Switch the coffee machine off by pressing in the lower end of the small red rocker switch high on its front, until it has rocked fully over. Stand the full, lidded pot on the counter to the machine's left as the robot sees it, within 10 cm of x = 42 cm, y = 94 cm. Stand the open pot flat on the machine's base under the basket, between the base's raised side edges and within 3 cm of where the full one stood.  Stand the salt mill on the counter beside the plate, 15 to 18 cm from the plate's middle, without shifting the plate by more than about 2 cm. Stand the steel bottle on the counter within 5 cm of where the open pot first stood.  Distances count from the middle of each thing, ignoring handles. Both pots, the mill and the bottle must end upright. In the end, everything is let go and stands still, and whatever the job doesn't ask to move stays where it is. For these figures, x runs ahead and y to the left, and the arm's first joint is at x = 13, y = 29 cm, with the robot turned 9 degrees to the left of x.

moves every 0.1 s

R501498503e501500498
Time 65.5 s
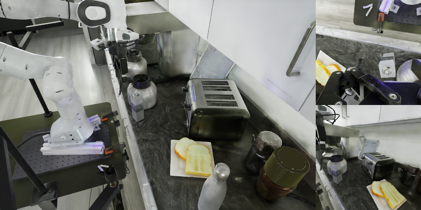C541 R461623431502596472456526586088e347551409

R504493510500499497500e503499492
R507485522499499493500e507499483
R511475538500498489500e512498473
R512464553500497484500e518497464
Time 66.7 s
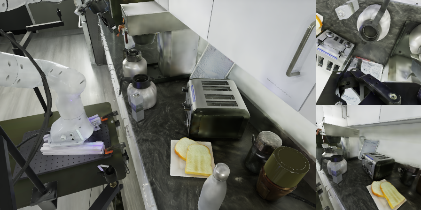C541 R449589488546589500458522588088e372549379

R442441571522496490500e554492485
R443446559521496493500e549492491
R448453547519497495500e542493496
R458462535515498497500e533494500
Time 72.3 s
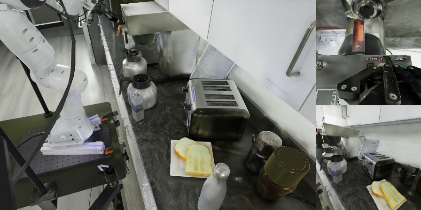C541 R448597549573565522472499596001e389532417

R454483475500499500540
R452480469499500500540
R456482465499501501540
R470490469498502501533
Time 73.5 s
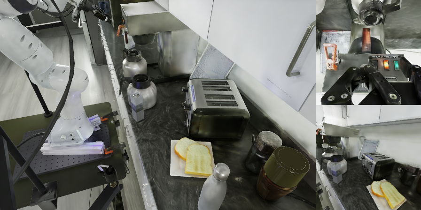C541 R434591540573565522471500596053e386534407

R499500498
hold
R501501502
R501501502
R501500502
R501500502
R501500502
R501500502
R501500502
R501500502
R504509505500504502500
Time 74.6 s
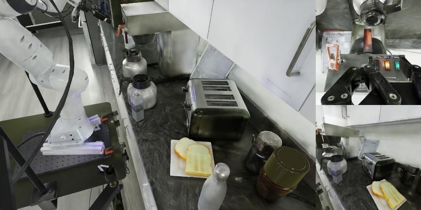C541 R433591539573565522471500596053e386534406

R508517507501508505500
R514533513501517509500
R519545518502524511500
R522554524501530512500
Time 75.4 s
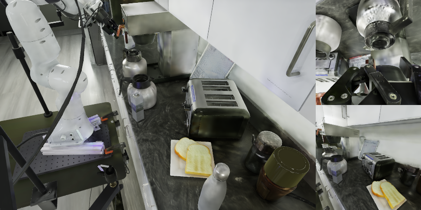C541 R443617545563577488519500598053e395532438

R511549535499537502500
R507544536498537499500
R505541536497537496500
R501536535497535493500
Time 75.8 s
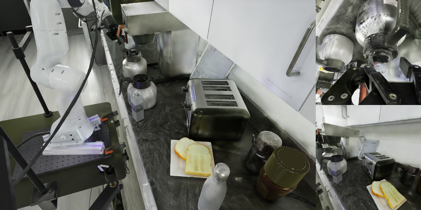C541 R446630551555576465551503586053e405541462

R497531535496534491500
R496523531496528490500
R496517527497523491500
R497509521499515493500
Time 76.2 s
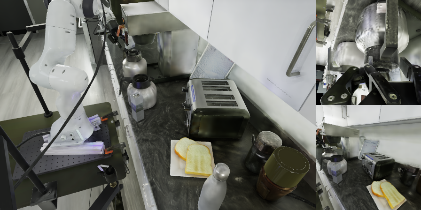C541 R446638557549569447571503571053e408554480

R498502516500510495500
R498497511501506496500
R499495508502504497500
R499496506502503497500
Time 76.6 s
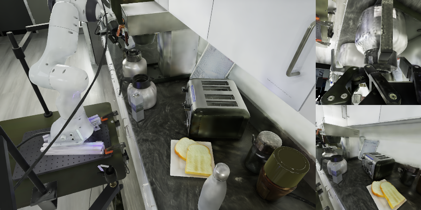C541 R445638559548568444574503567053e409559485

R499497504502503497500
R499499503502502497500
R499500502
hold
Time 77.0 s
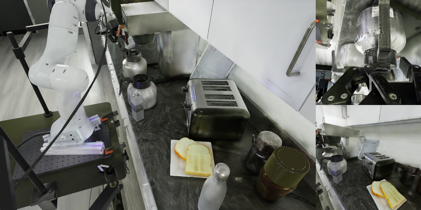C541 R445638560549568444575500566053e408560486

hold
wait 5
R505506495
R509513490500498501500
R517524481
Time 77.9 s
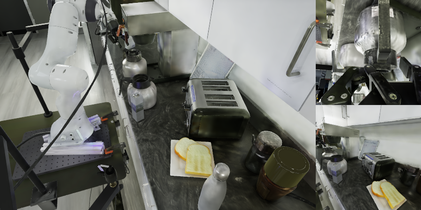C541 R446639560549567444576500565053e408560486

R523533473500496501500
R524531471501496500500
R522524471501497500500
R514512478502497499500
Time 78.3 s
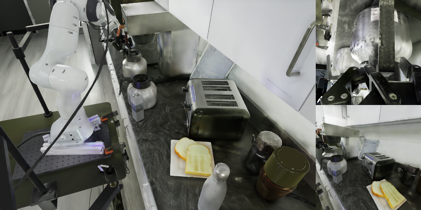C541 R452649554548567443575502566053e411559484

R508502485502497499500
R503497490502497499500
R502496493502497498500
R502497494502497499500
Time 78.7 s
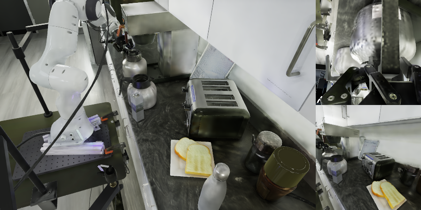C541 R453650552548568444575501566053e411557482

R502498495502497499500
R503498494501497499500
R503499494
R503500496500499499460
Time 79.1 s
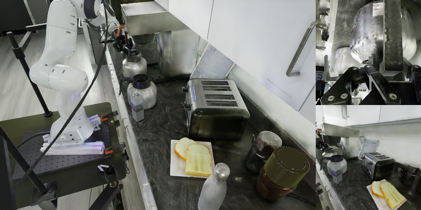C541 R453649551549568446574500567051e411555480

R502502498499499499460
R501502500499500499460
R500502501499500500460
R501502501499500500467
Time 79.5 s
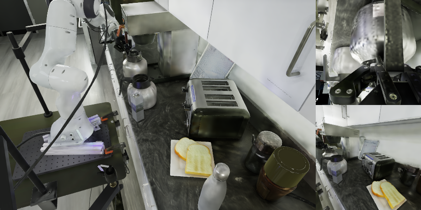C541 R453649551550568447573499568024e411554480

R501501501499500500476
R501501501499500500476
R501502501499500500476
R501502501
R501502500
R501502500
R501502500
R501496500
R501491501
R501483499
R501474498
R501470497
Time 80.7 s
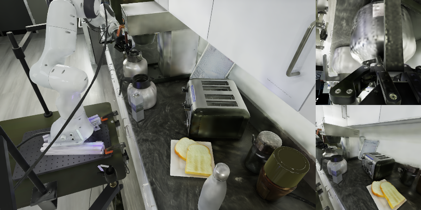C541 R454649551550568446573499568024e411554480

R500466497
R499467497
R498469497
R497470496
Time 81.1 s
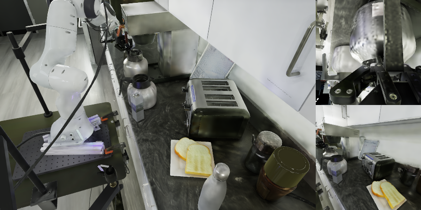C541 R455648551550568446573500568024e411554479

R496470496
R496473496
R496480497
R497491498
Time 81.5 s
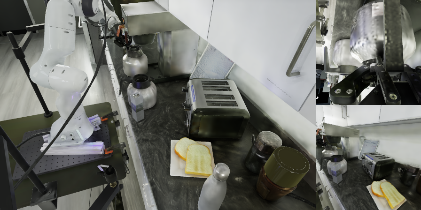C541 R454640550551567446573499568024e410552477

R497500499
R498507499
R499508499
R500507500
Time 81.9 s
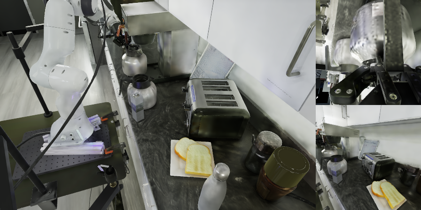C541 R453639549550567446573500568024e410551477

R501506501
R502504502
R502503503
R501501503
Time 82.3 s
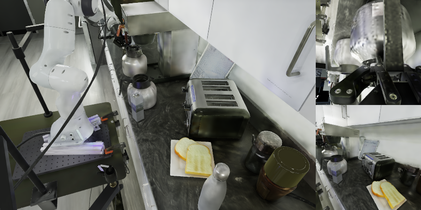C541 R454640549550567445573501568024e410551477

R500501504
R500500504
R500500503
hold
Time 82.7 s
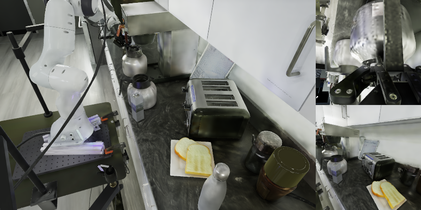C541 R454641550550567446573500568024e410551477

hold
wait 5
R500500500500497500490
R500500501500493500490
R500500502500484500490
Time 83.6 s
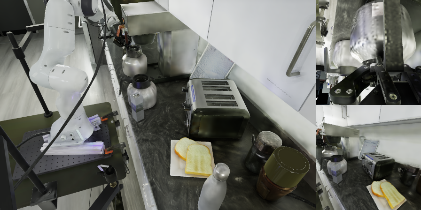C541 R453641551551568448572500569024e409551477

R501498502499476499490
R502494502498468498490
R501490502498464497490
R498487504498461497490
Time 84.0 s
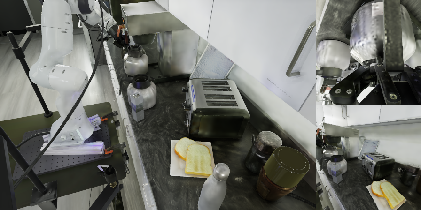C541 R453643556562569462553499585024e407548473

R496486507498460497490
R493486512498460497490
R491487516498459497490
R488487524498459496490
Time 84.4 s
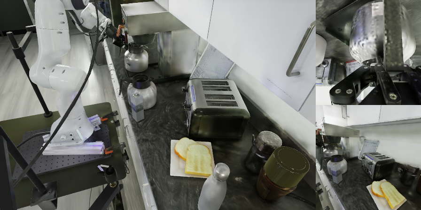C541 R451642563572569487520499598024e405542465

R486487530498459496490
R482489536499460496490
R478490540499460496490
R473495542499461496490
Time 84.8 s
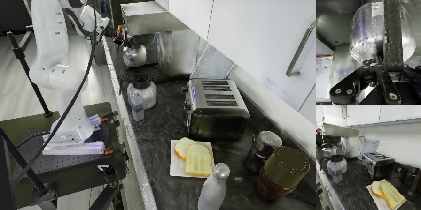C541 R446641576573567514484498599024e403540462

R470499542499463496490
R471503532499471496490
R473507524499477497490
R479513515498485497490
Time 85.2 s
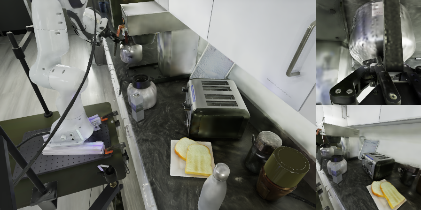C541 R439643585568566531460498592024e404541463

R484517509498489497490
R489519506499492498490
R492519505500493498490
R494512505501495499490
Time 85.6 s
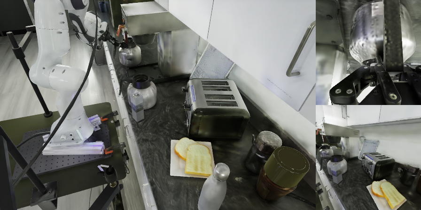C541 R437649586568566532456501590024e404542466

R494505505502495499490
R494499505502496499490
R495495505502495499490
R495495505502496499490
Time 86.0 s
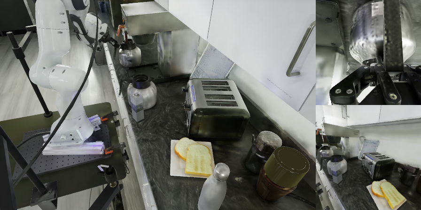C541 R436651586568566533456501590024e404543467

R495495505502495499490
R495498504502496499490
R496501501
R498505499
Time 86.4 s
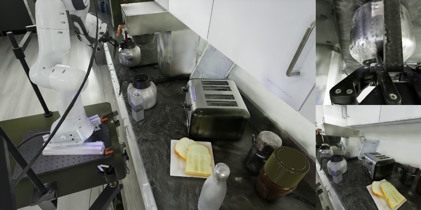C541 R435650588567565536453500588024e404543467

R498508497
R499508497
R498506497
R499504497500500501529
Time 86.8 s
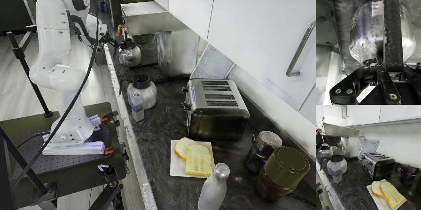C541 R436651588567564536453500588024e405543467

R498503497499500501529
R498503497499500501529
R498507495499500501521
R498512493498500501513
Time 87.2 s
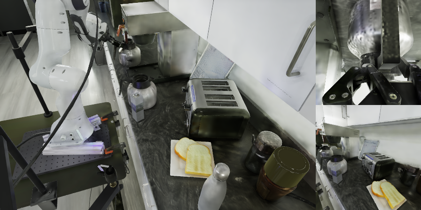C541 R436649589568563538452498588050e404543467

R498514492
R498513493
R498510495
R499506498
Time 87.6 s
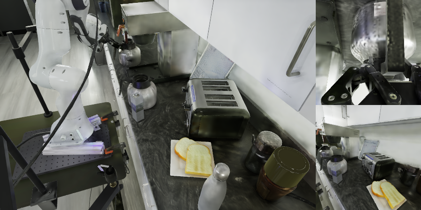C541 R435652587567564537452500588052e404543467

R500503500
R500501501
hold
hold
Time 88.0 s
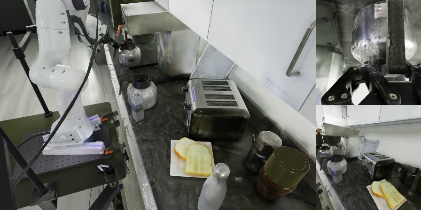C541 R435652587567564536452500588052e405543467

hold
hold
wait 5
R494494498500500500520
R488488495500500500520
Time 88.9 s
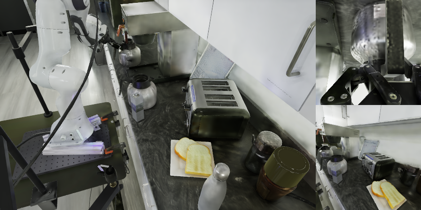C541 R434652587567565537452500588059e404543466

R475475487500501500518
R465463479499501500509
R468456466499502498500
R475455454498502496500
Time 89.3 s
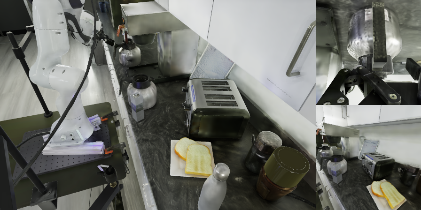C541 R425645586565566538452496588073e402540461

R492458436498504494500
R506461423498506493500
R517463410499509493500
R521464402499511493500
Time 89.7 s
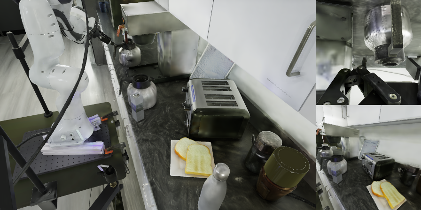C541 R425635570570563535457498590073e396534446

R523467396500513494500
R525470393500514495500
R526476392500516497500
R526480392500518498500
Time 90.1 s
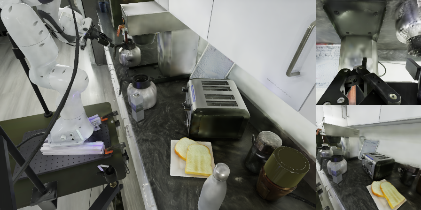C541 R432629545576560525470498595073e390531425

R526487393500520500500
R525493395500521501500
R525501397500523503500
R525507398499525505500
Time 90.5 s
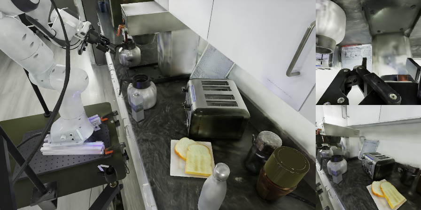C541 R441628518580560508492498600073e386534406

R525514401500527507500
R524520404500528508500
R523524412501528508500
R521527419501528508500
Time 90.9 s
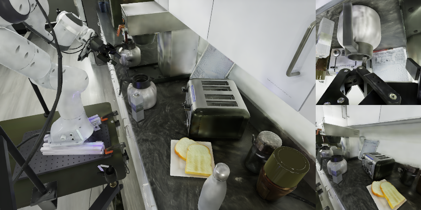C541 R449633493575565487519499598073e384537396

R516524436501523508500
R511520450501518507500
R505512467501512505500
R500506479500507503500
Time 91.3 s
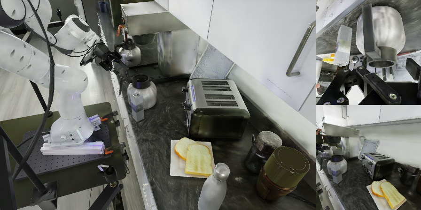C541 R454639481569568475534499594073e383538394

R498502486500505502500
R497501489500503502500
R497501489500503502500e505503490
R497501489500503502500
